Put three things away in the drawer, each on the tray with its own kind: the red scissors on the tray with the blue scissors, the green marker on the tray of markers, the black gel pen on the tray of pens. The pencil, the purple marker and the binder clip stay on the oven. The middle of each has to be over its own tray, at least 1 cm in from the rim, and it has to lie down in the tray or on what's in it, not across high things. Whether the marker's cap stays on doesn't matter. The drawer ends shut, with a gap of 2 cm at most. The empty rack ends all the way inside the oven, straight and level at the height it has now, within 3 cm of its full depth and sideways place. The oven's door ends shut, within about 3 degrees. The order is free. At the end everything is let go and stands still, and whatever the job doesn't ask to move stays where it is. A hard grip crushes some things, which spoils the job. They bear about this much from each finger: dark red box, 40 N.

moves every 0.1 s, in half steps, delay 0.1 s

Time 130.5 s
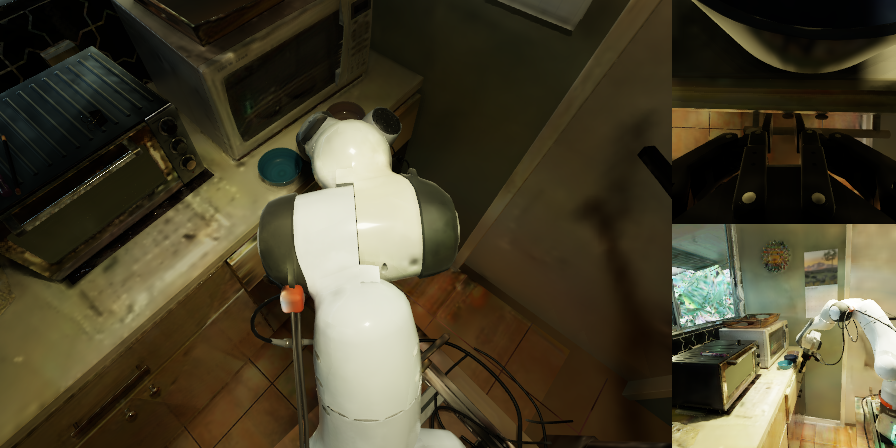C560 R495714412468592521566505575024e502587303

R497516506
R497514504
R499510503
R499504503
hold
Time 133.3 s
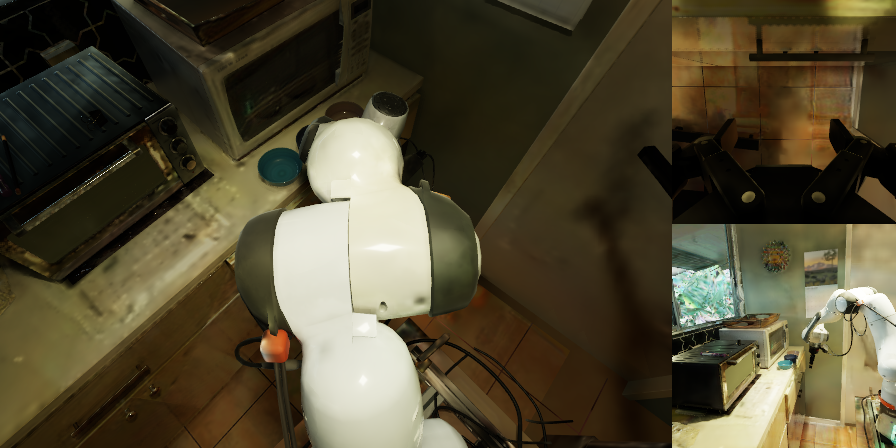C560 R511702395488599511568500574087e501574290

R502494487
R501494493
hold
hold
R500502504
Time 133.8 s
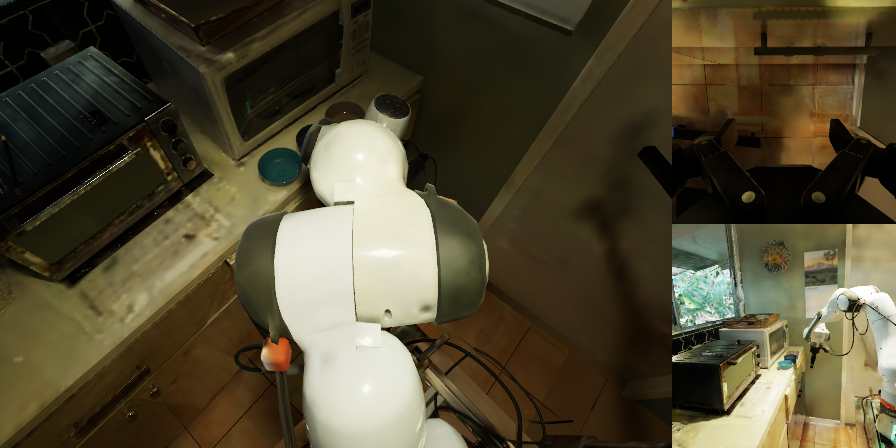C560 R511701393487599511568501573087e501572288

R501504506
R501504506
R501504506
R501504506
R500504504
R500504504
R500504504
R499504503
R499504503
R499504503
R499504503
hold
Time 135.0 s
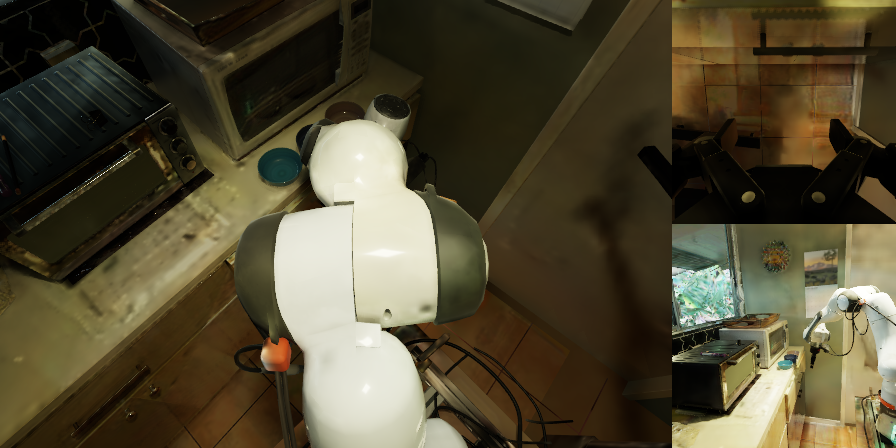C560 R512701393488599511568500573087e501573288

hold
hold
hold
R502498504
hold
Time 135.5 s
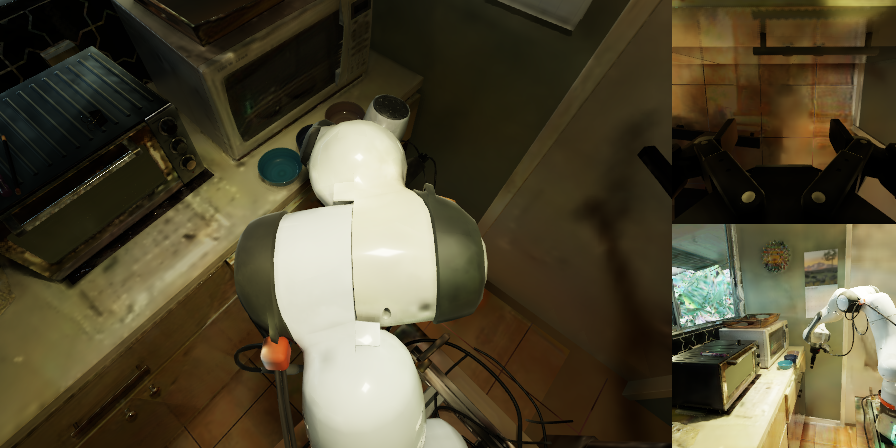C560 R511701393488599511568500573087e501573288

hold
hold
hold
hold
hold
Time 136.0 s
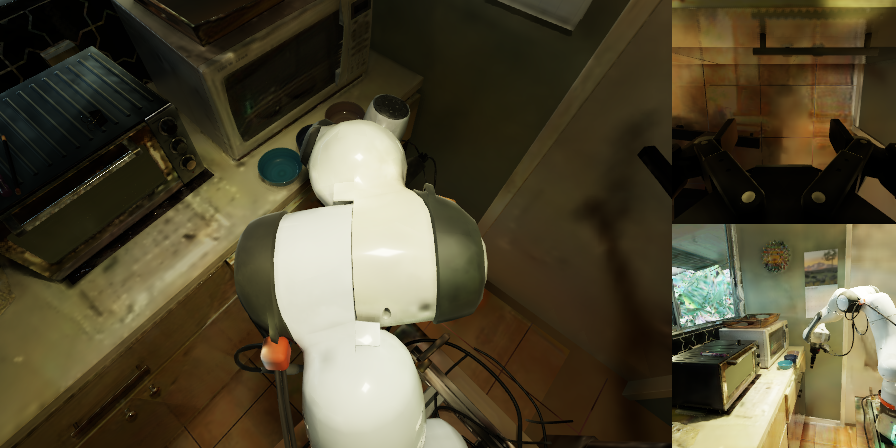C560 R511701393488599511568500573087e501573288

done
